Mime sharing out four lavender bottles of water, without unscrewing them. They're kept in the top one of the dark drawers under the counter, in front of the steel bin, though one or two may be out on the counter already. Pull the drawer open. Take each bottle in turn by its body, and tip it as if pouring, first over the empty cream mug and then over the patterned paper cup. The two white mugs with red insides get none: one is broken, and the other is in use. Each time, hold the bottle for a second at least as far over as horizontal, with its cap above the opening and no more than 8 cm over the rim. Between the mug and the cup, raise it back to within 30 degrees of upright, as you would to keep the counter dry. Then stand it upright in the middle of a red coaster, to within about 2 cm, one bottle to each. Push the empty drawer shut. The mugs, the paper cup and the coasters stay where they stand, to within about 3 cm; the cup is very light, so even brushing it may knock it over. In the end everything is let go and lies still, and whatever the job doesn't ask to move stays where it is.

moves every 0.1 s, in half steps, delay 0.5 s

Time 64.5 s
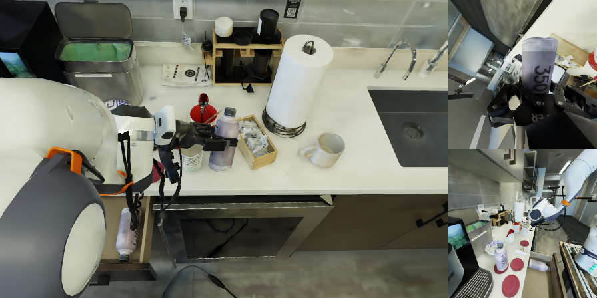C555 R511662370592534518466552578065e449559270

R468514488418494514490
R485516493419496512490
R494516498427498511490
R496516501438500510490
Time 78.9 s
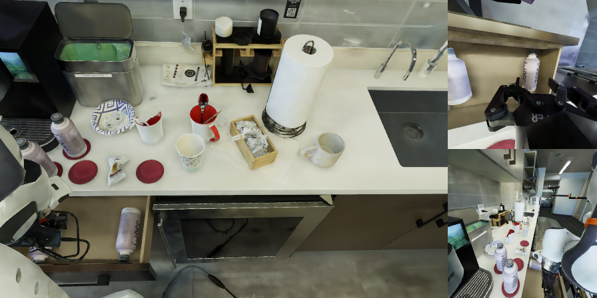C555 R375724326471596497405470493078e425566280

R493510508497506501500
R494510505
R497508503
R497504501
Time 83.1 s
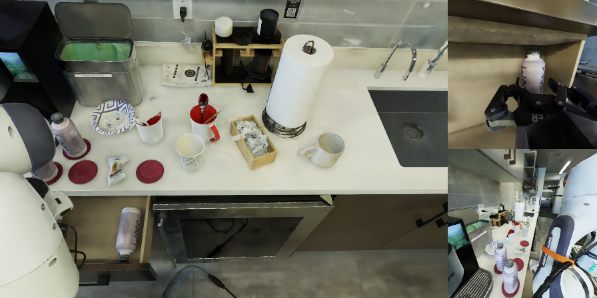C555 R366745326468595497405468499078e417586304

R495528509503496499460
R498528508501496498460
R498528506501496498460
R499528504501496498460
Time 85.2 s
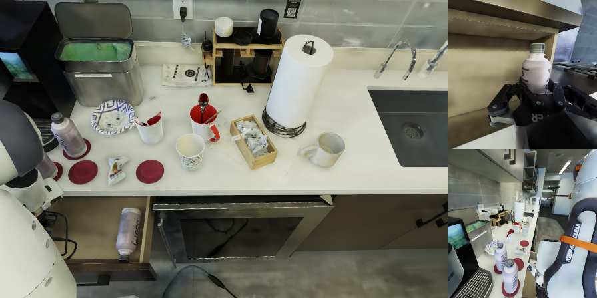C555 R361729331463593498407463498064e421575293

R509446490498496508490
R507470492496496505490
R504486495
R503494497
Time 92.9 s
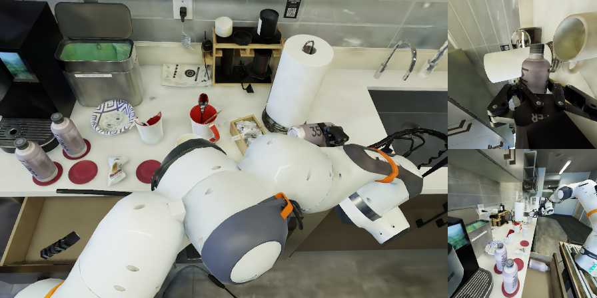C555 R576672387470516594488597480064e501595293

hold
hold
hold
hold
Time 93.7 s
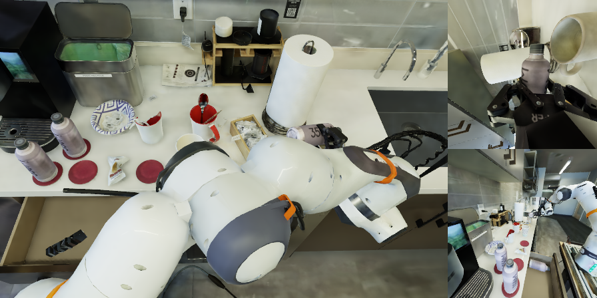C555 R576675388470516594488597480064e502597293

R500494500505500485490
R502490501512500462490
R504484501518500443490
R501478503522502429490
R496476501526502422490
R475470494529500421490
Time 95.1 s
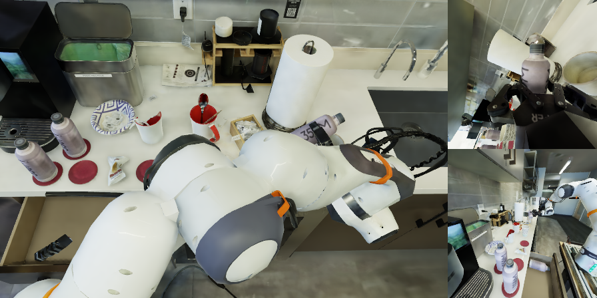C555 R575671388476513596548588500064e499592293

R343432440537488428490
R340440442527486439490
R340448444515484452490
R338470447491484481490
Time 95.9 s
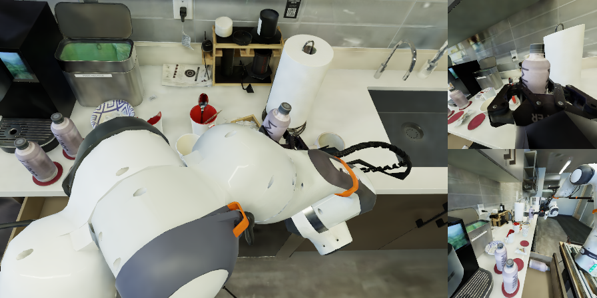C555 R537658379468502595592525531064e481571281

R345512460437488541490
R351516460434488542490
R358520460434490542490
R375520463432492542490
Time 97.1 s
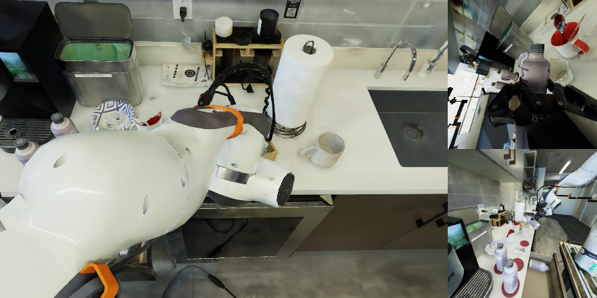C555 R476666366434548558563577507064e458558259

R499508496468498523490
R501502496480498517490
R501498496488498511490
R502494494493498508490
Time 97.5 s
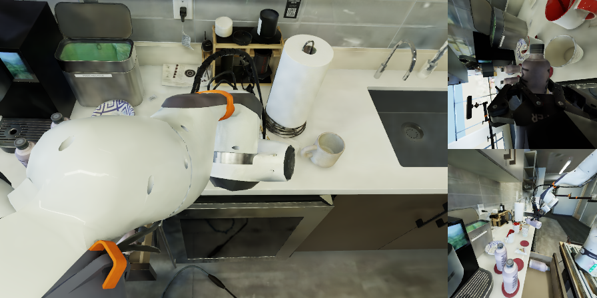C555 R472667363426554541549584478064e459558263

R500490494495496509490
R498490493498496508490
R502494494498498508490
R504498495
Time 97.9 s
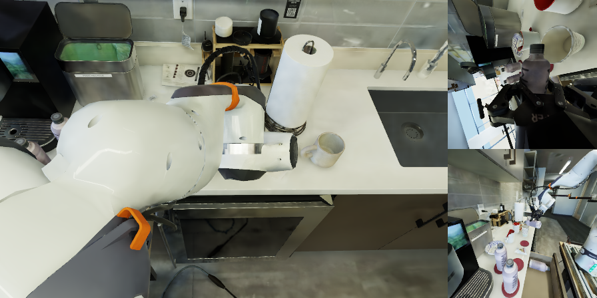C555 R472669364423553534542584465064e462560269

hold
hold
hold
hold
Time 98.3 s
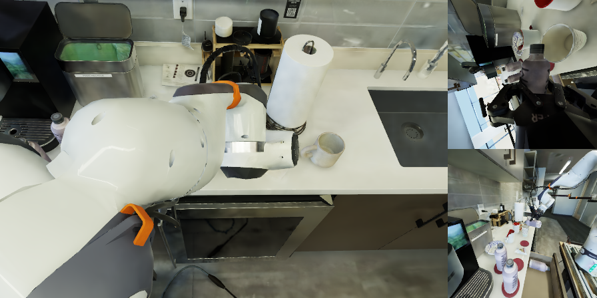C555 R472669364421553532541584464064e462560269

hold
hold
R497498501510500495490
R499496504518500491490
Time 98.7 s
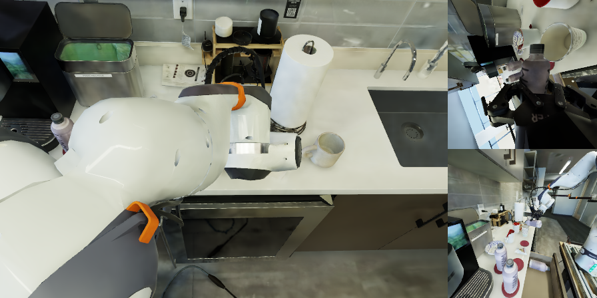C555 R472669363420551532539584463064e463561270

R500492506538500480490
R503488511555502471490
R495484511571504466490
R486480506579504462490
R464478501582504461490
R446476500582504461490
R415476497579502462490
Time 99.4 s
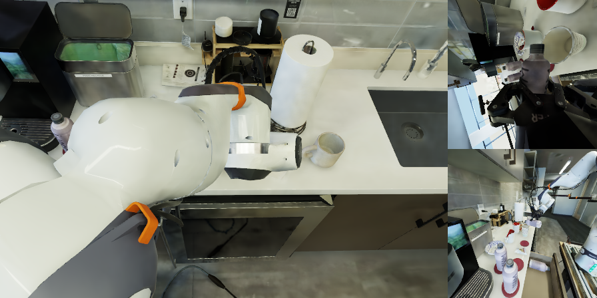C555 R473668364421551534543586471064e463560269

R392476496579500462490
R370476495576500463490
R356478493575498463490
R348480490572498464490
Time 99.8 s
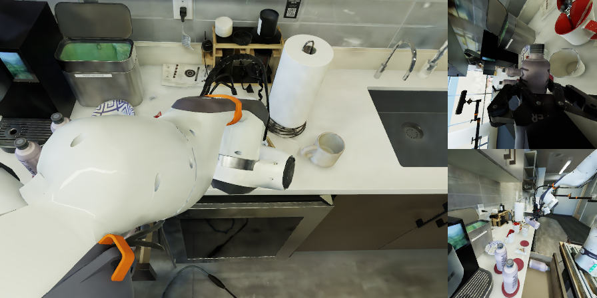C555 R473666367428547550555584500064e460559263

R349480488572498464490
R349488488570498465490
R347492486567496467490
R344510483561494471490
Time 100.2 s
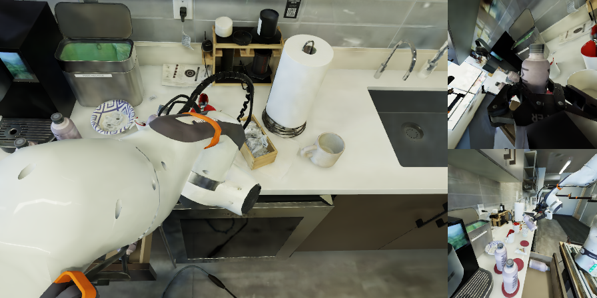C555 R456660371433530567566565537064e454557254

R342526482555492473490
R352562485543492476490
R363592491534494479490
R398632499519498485490
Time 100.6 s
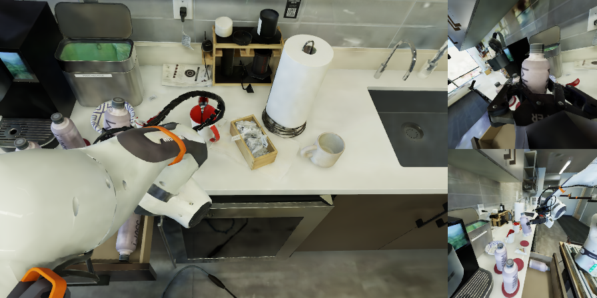C555 R432655372433513573572536559064e450556251

R426662508510500488490
R460664515502504492490
R480658517500504494490
R492628512498506493490
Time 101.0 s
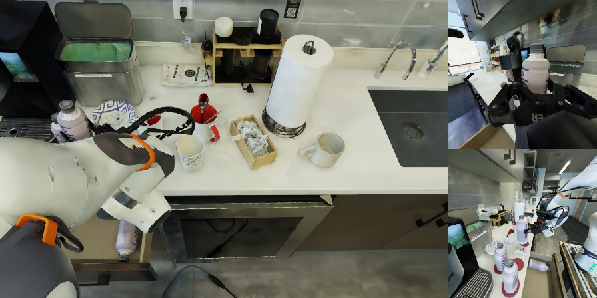C555 R407655371429499571570509571064e449557258

R498598508497504495490
R503562503497504495490
R504536499499504496490
R508520496499504496490
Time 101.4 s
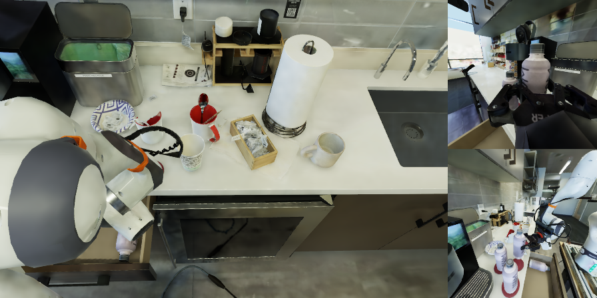C555 R395672371427496569569501573064e447562280

R509514492499504496490
R507514490497504495490
R507516490497504495490
R507516490497504495490
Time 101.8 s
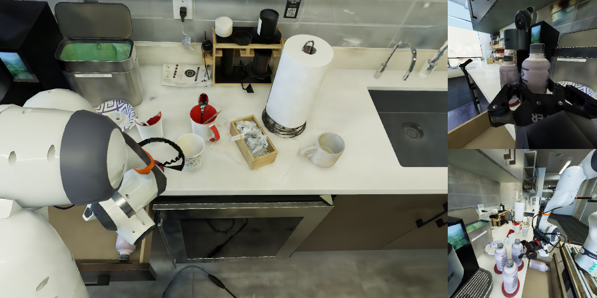C555 R394684372427497569569501573064e447570295

R505514489497504495490
R503510490
R500506494
hold
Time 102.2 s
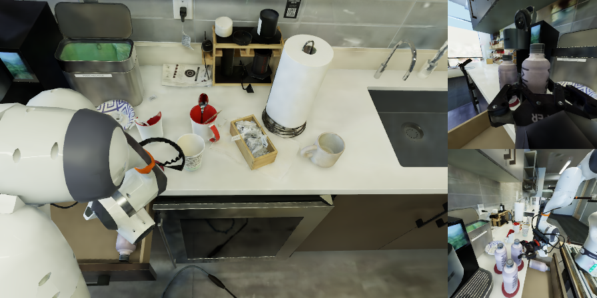C555 R394685373428496569569501573064e447571296

hold
R497496501
R499496502
R499494502
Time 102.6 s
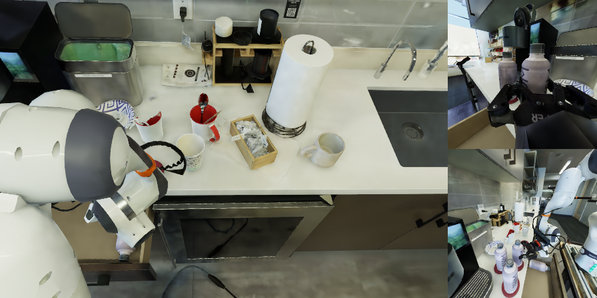C555 R395686372429498570570500571064e448571296

R499494502
R499494502
R499496502
hold
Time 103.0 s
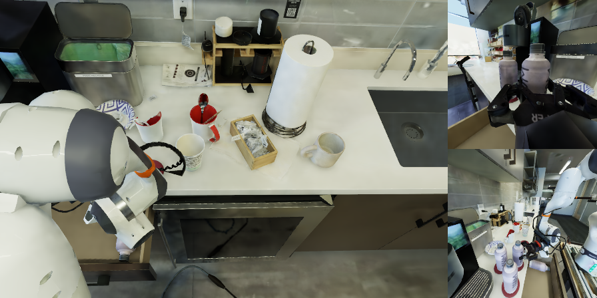C555 R395687371429499570570500571064e447571296

hold
hold
hold
R500502500
R500504500
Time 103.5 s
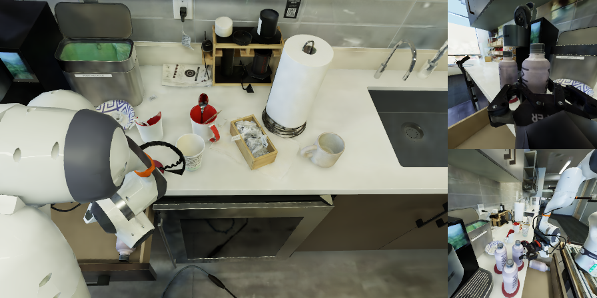C555 R395687372429499570570500571064e447571296

R500510500
R499518502
R501524503
R501532503
R501532504
R500528506
R500522506
R500516506
R501512504504500501524
R501508504504500501524
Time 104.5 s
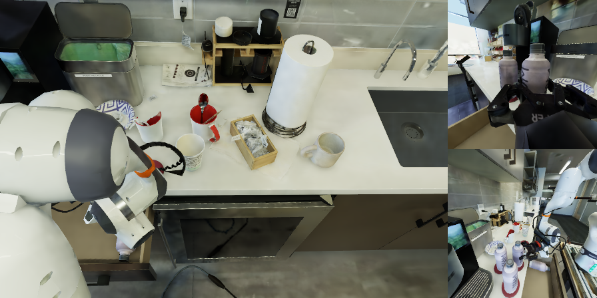C555 R395687371429499570570500571064e448571296

R501508504504500501524
R501508504504500501518
R499506502503500503509
R500506500
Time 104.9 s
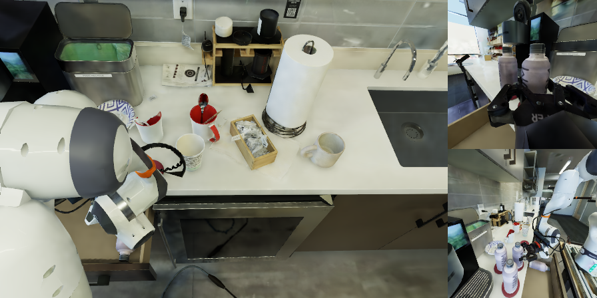C555 R395690371429500570570501571064e448573298

hold
hold
hold
R501494498
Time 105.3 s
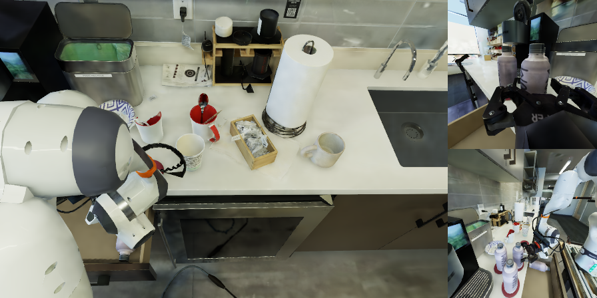C555 R395690372429499570570500571088e448573299

R501494498
R501496498
R501496498
R503496499
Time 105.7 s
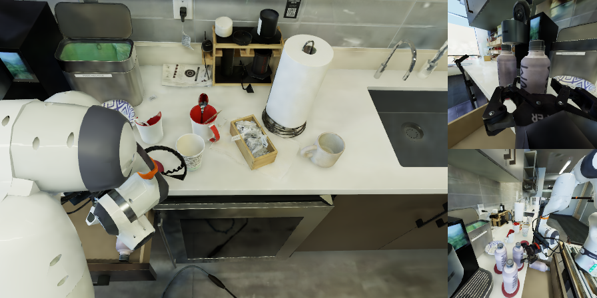C555 R395692372429498571571500571088e448575301

R503496499
R501496498
R501496498
R501494498
R501496498
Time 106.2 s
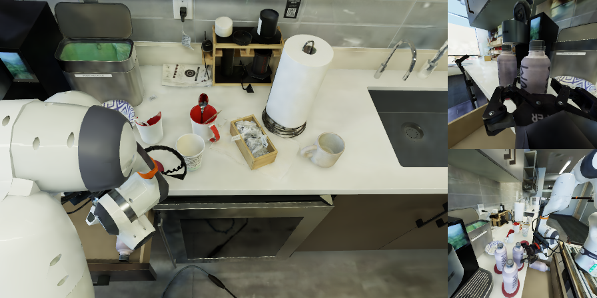C555 R394691372429498570570500571088e448575301

R501496498
hold
hold
hold
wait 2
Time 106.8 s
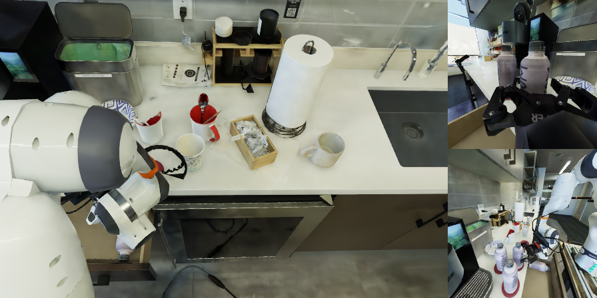C555 R395691372429498570570500571088e448575301

hold
hold
hold
hold
R506500494
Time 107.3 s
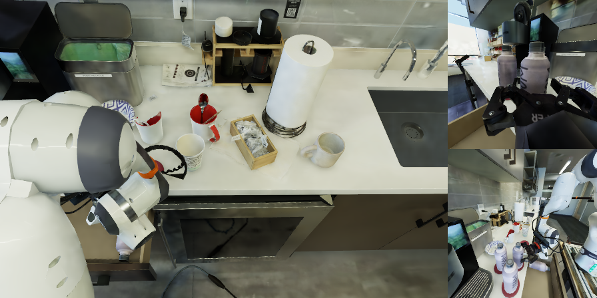C555 R395691372429498570570500571088e448575301

R514498488
R533494468
R550486453
R560484441502494494490
R566482437504490489490
R561488439508478475492
R553494445512468462500
R545506451516458448500
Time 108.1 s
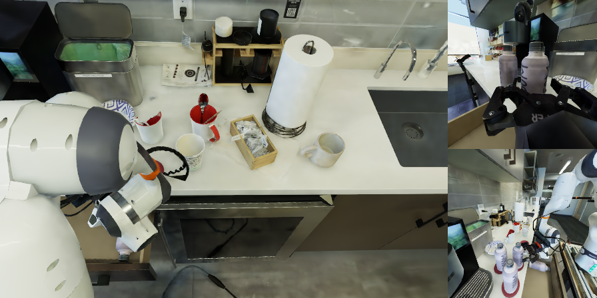C555 R397691369428499570570500572088e449574300

R538512458519450441500
R534516466518446435500
R532518472519444433500
R527520479517444432500
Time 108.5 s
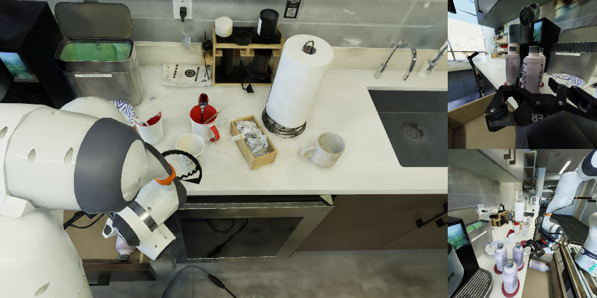C555 R406690360423503564564496577078e453570294

R521520481515444431500
R513522485513444431500
R505524489509444432500
R498524493507446431500
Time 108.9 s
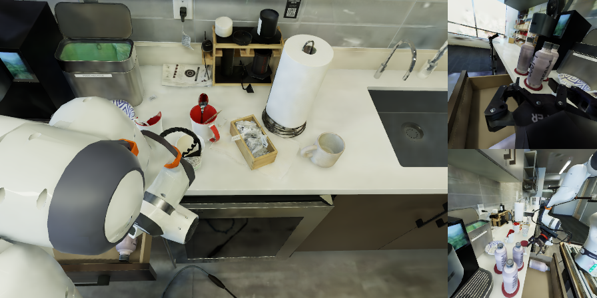C555 R412693351413523543539477589078e455565284

R492524498507446431500
R490524499505446430500
R490526499504448432500
R489526501504448432500
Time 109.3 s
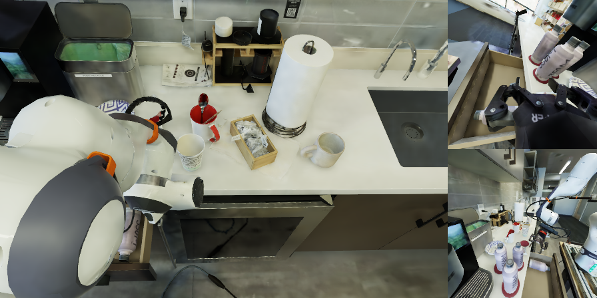C555 R417697346416551520501464593078e452561274

R487528500506448435500
R488532498507446437500
R489536495506444441500
R493546489507440445500
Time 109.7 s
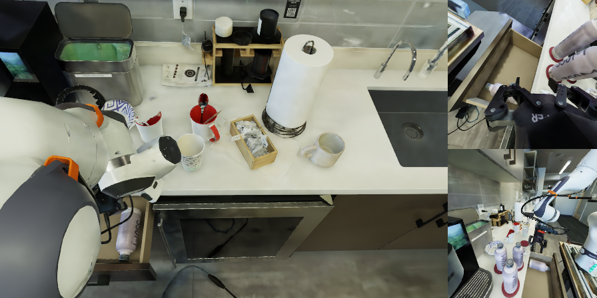C555 R418701343438578500463470588078e449559268

R499556483508436448500
R501570477508432454500
R503578471507430458500
R501582469506428462500
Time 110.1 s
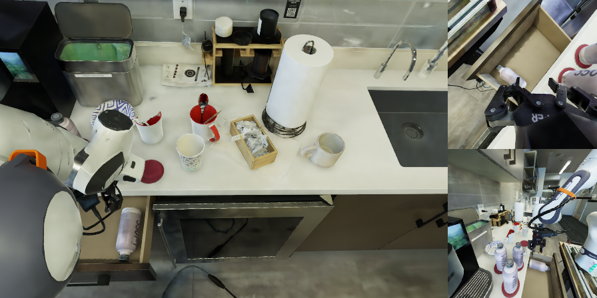C555 R419705341471595489432488573078e445558267

R502584467504426466500
R499576470503434471500
R499568477501442477500
R496554486501458484500
